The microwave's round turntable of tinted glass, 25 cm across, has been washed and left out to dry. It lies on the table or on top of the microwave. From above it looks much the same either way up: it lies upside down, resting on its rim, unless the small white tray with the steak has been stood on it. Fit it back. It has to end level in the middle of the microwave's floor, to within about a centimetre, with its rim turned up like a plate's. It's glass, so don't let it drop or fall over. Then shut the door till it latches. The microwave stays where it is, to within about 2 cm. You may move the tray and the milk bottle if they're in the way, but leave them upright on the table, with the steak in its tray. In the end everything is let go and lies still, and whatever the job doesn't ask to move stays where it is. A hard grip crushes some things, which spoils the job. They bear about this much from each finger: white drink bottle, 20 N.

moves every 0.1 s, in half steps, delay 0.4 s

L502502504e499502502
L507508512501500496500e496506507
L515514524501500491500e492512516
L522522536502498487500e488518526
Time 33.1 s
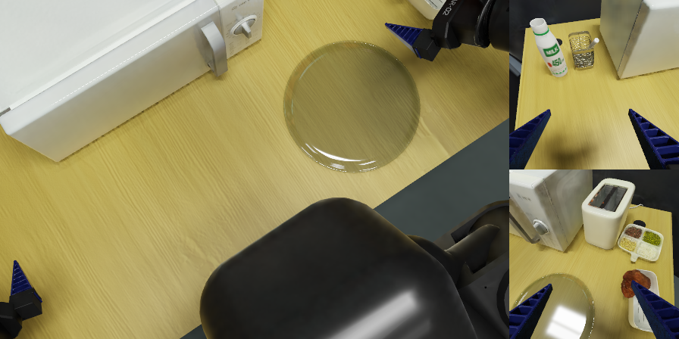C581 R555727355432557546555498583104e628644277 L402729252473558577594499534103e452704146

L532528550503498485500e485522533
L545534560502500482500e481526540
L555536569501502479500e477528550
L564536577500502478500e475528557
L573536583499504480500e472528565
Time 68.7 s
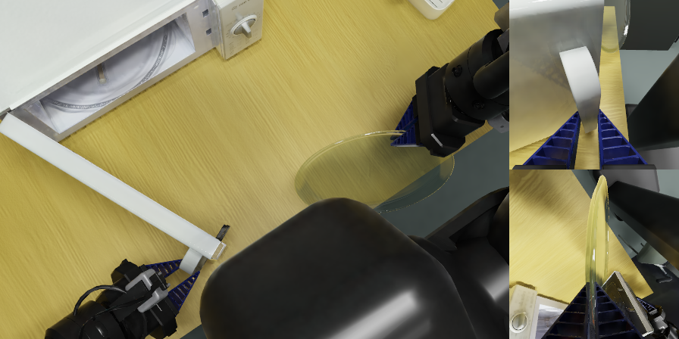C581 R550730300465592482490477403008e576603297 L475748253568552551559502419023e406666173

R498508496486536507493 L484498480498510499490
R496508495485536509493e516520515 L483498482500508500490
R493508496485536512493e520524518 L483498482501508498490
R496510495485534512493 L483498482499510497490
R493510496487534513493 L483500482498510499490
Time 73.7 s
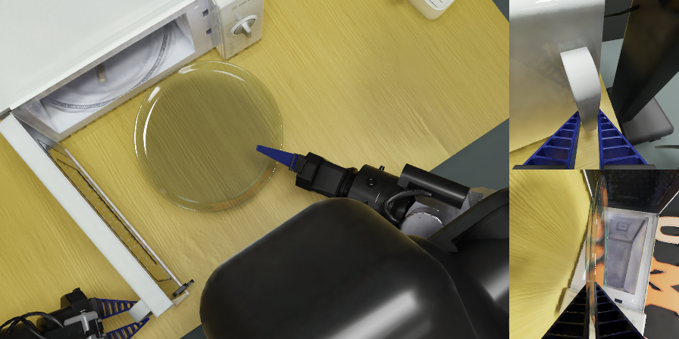C581 R499753303411527537469405493008e616698272 L459748238580552530535501406023e406662171

R485498505
R488498504501502503493
R488498504
R489498502
R491496503499500502493
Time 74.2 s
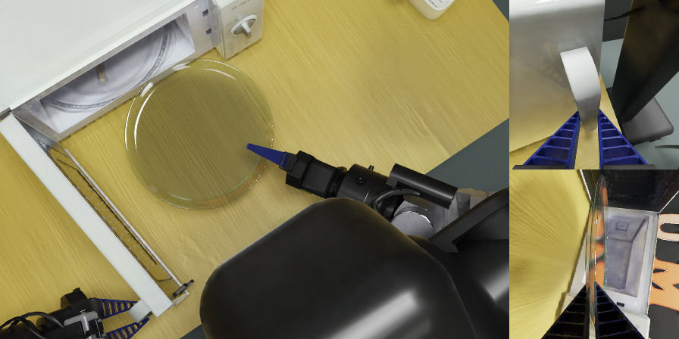C581 R495754303411526537471405495008e613701271 L459748238580552530535501406023e406662171

R489496502
R490496505
R488496504501502503493
R491496503
R491496503
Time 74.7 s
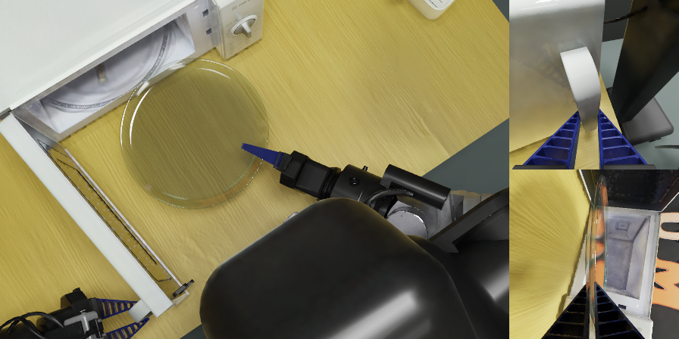C581 R494755303411526538471404497008e612703271 L459748238580552530535501406023e406662171

R492498505499500502493
R490496505
R489496502498502503493
R491496503
R493496503
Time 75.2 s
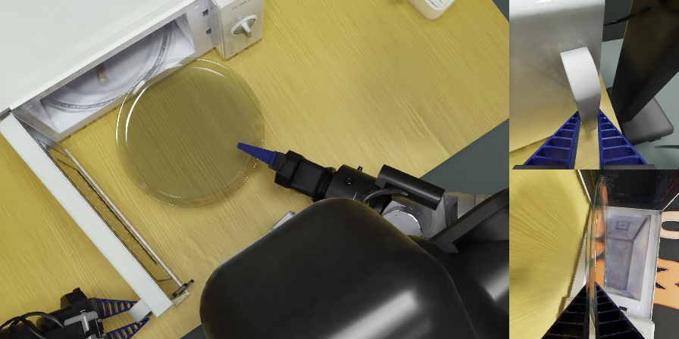C581 R492755304411525538472404498008e610704270 L459748238580552530535501406023e406662171

R496494502
R496494502
R496494502
R496494502
R499494502
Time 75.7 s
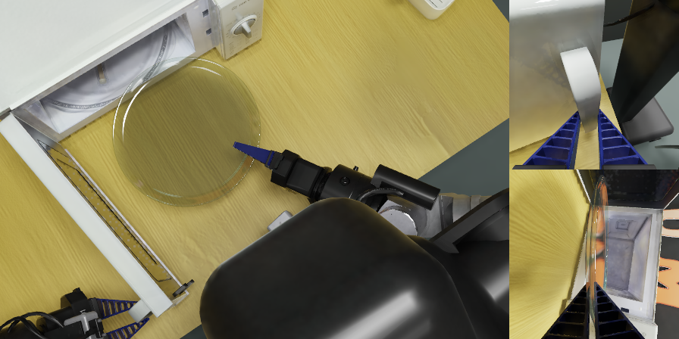C581 R490755304411525539473404499008e609706270 L459748238580552530535501406023e406662171

R499496502
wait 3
R490502505
R477504509498502503493
R474508511498504503493
R475512510496504502493
R475514510496502502493
R475512510498502503493
R475512510499502502493
R480512506497502501493
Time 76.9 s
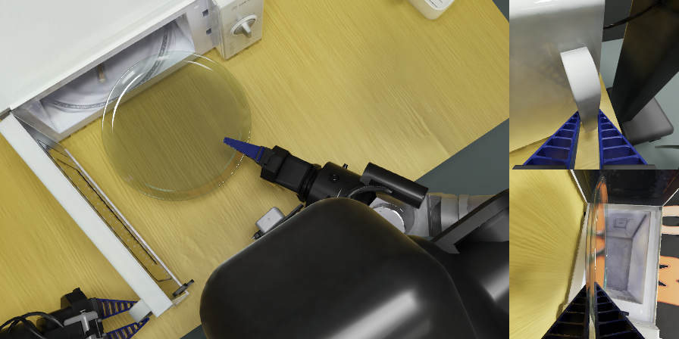C581 R485756307411522541476403501008e604710270 L459748238580552530535501406023e406662171

R480512506496504502493
R477512506496506502493
R474512507496508502493
R476514508496508502493
R476514508498508503493
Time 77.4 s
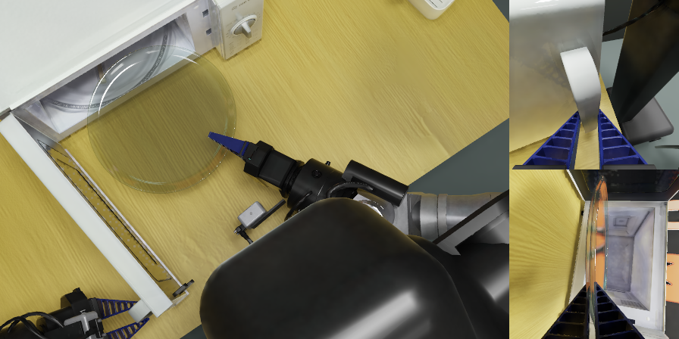C581 R478758309412521543479402504008e598714269 L459748238580552530535501406023e406662171

R474514507498508503493
R473514504496508502493
R479512503496506502493
R483508511
R485508519
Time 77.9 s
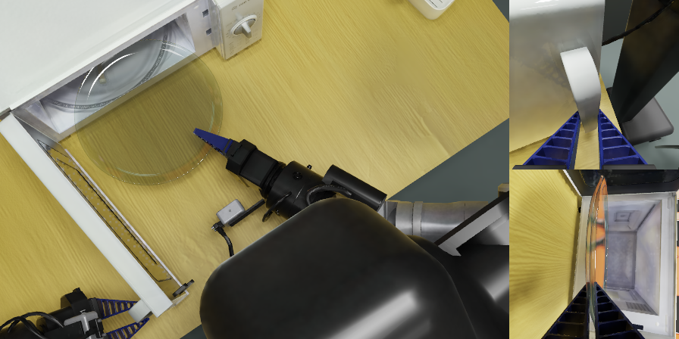C581 R472760311415519549483402508008e590718267 L459748238580552530535501406023e406662171

R483506522
R483508522
R483508522
R483508522e482504502
R487506516e487504498
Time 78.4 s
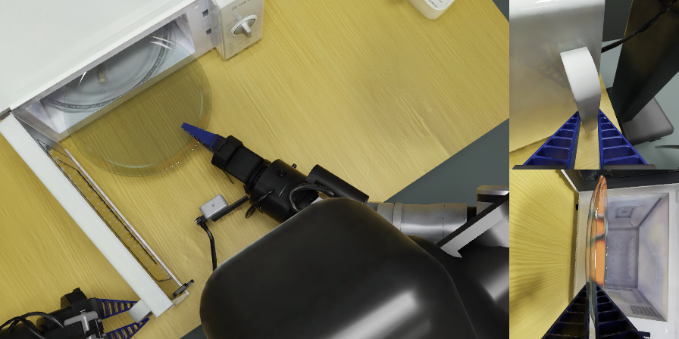C581 R467761315416519551484402509008e584721267 L459748238580552530535501406023e406662171

R487506516
R485508519
R483506522
R483508522
R483508522
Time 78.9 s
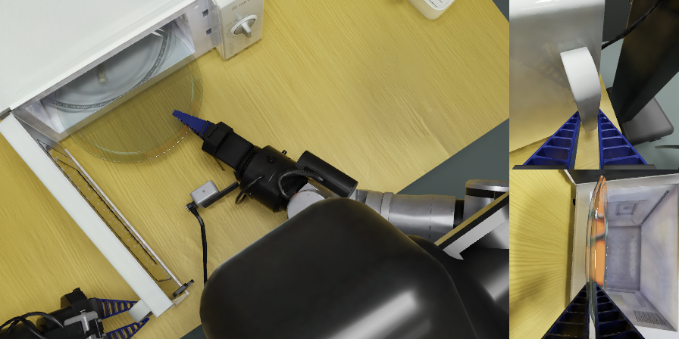C581 R464762320416519551484402509008e580721269 L459748238580552530535501406023e406662171

R481506521
R486506517
R487506516
R487508516
R487506516
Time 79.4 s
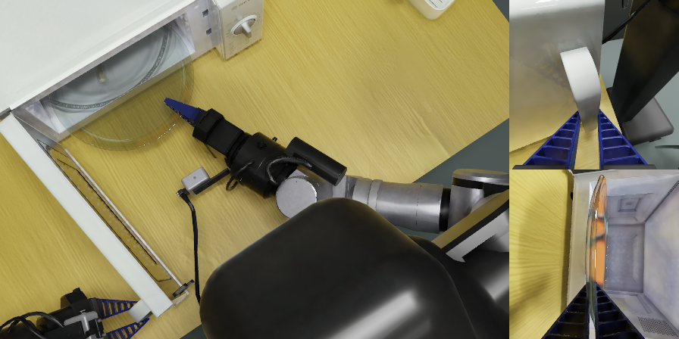C581 R460763326416519551484402509008e576721272 L459748238580552530535501406023e406662171

R489506514
R490506512
R490504512
R491504511
R493504510
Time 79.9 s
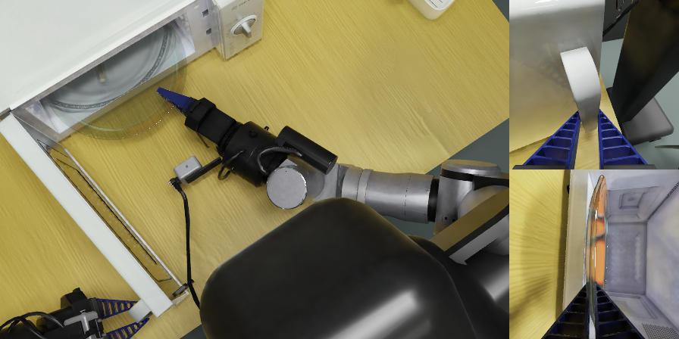C581 R457763330416519551484402510008e572721275 L459748238580552530535501406023e406662171

R495506508
R493506507
R493504507
R494504506
R495504504
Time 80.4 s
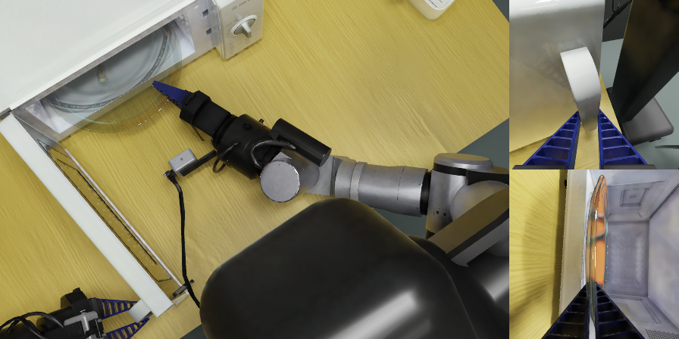C581 R455764333416519551484402510008e569721277 L459748238580552530535501406023e406662171

R496504502
R497508501
R499510502
R500512500
R500510500
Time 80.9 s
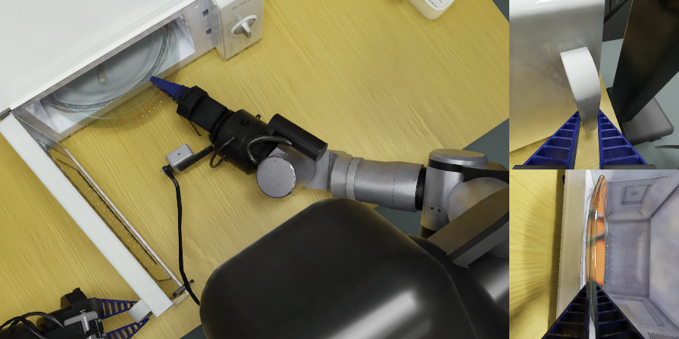C581 R454764335416519551484402509008e568721278 L459748238580552530535501406023e406662171

R498510499
R499510502
R499510502e494496513
R500510500
R502508501
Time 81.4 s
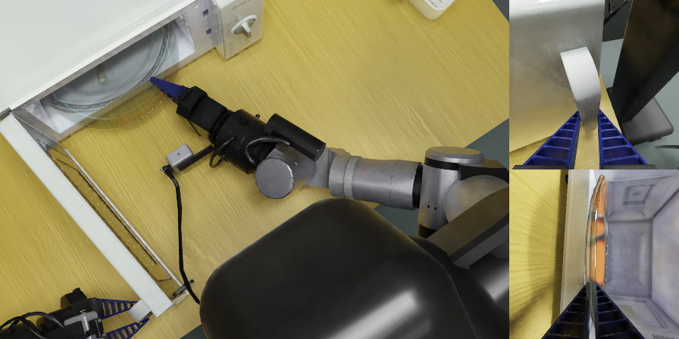C581 R454766335416519550484402510008e567720279 L459748238580552530535501406023e406662171

R505506503
R502504504
R503504502
R503504502
R503504502
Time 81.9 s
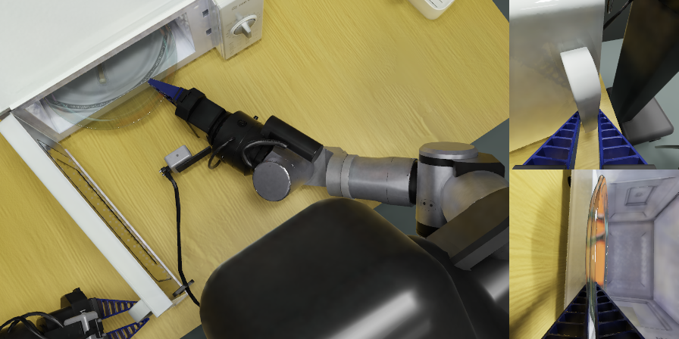C581 R453767335416519550484402510008e566720281 L459748238580552530535501406023e406662171

R502504501
R502504501
R502504501
hold
R502502501500500500521
R502502501500500500521
R501502498499500497516
R502506497
R501504496
R498502496
R499502497
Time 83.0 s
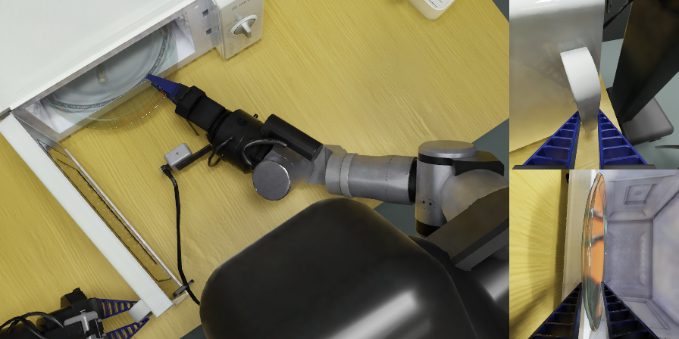C581 R453766336416519551483402509027e566720281 L459748238580552530535501406023e406662171

R509500494
R517498489
R519496489
R518496490
R517496492
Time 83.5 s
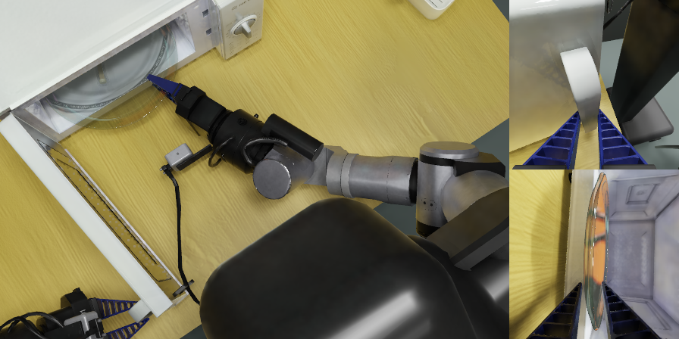C581 R454767335416519551483402509028e567720280 L459748238580552530535501406023e406662171

R516496494
R513496494
R510496495
R512498496
R512498496
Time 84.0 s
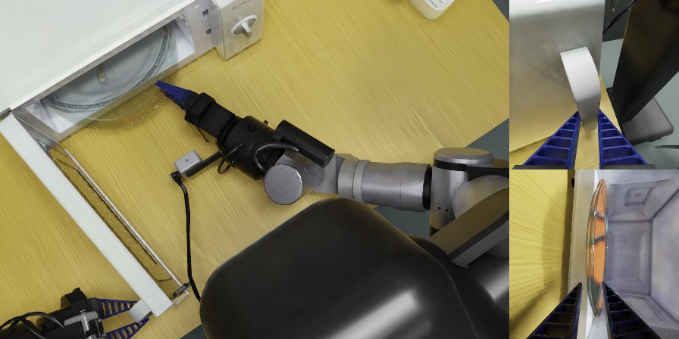C581 R458766332416519551483402510028e572720278 L459748238580552530535501406023e406662171

R509498497
R508496498
R508496498
R510498499
R508498498
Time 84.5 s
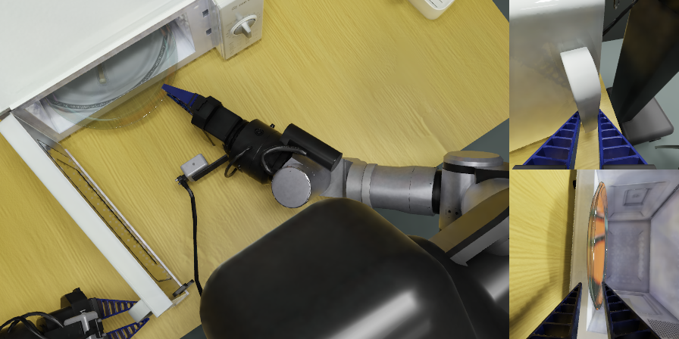C581 R460765330416519550483402510028e574720277 L459748238580552530535501406023e406662171

R508498498
R508498498
R508498498
R508498498
R508496498
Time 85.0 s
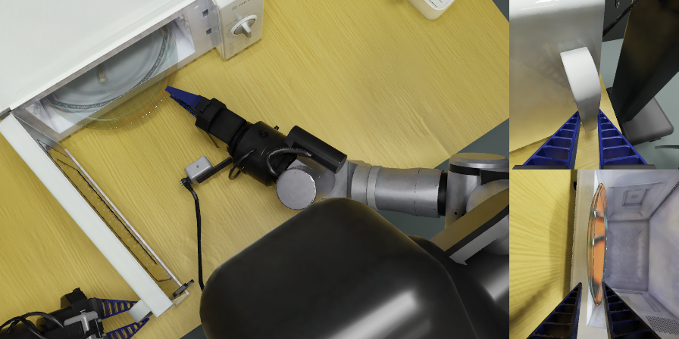C581 R462765329416519550483402510028e576720277 L459748238580552530535501406023e406662171

R508498498
R508498498
R507498500
R504498501
hold
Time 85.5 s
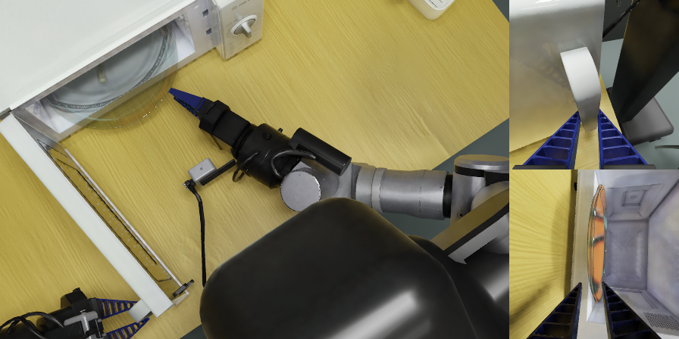C581 R464765328416519550483402510028e578720276 L459748238580552530535501406023e406662171

hold
hold
R493500493500500500472
R485500483500500500472
R479498477499500502486
R479500477
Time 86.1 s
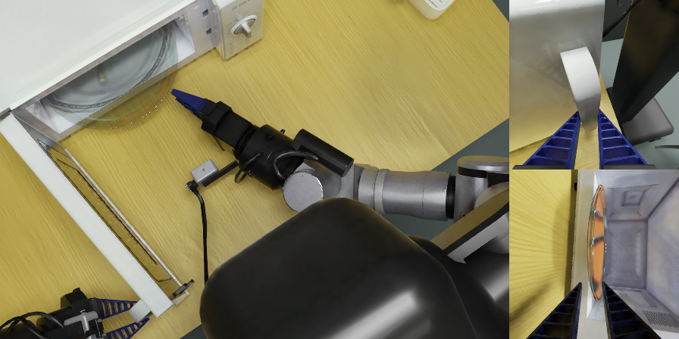C581 R464764328416519550483402510028e578720275 L459748238580552530535501406023e406662171

R479502477
R479504477
R485502483
R485502483
R481502481
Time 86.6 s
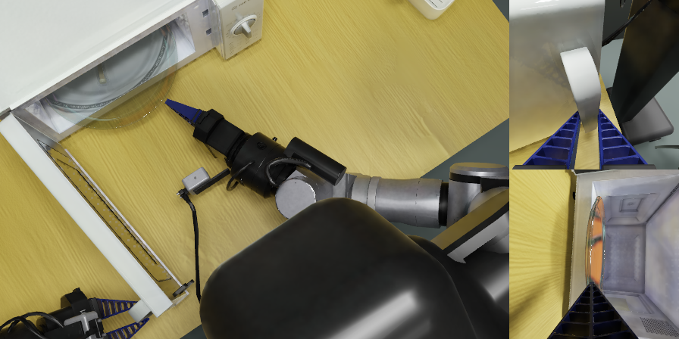C581 R459764323416519550484402509000e575721273 L459748238580552530535501406023e406662171

R478502476
R479502477
R479502477
R479502477
R485502483
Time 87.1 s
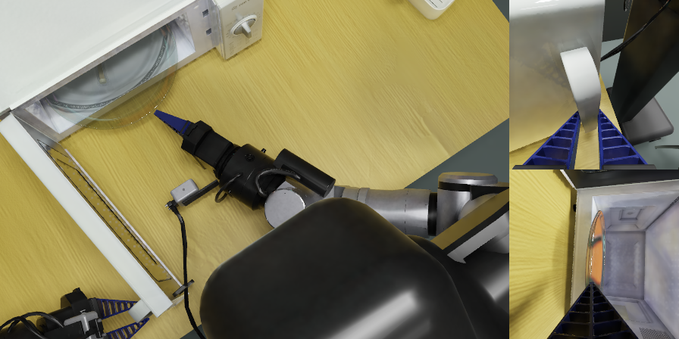C581 R455764319416519551484402509000e572723270 L459748238580552530535501406023e406662171

R487502501
R485502519e483496527
R481498526e479494532
R483498527
R485502526
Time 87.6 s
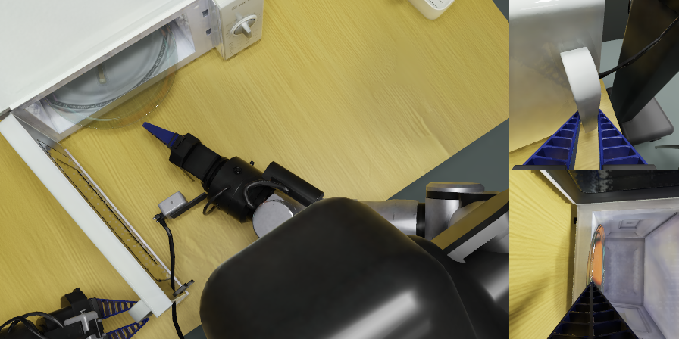C581 R451764315416519551483402510000e568723269 L459748238580552530535501406023e406662171

R486500525
R485500523
R485500523
R485498523
R486498522e483490527
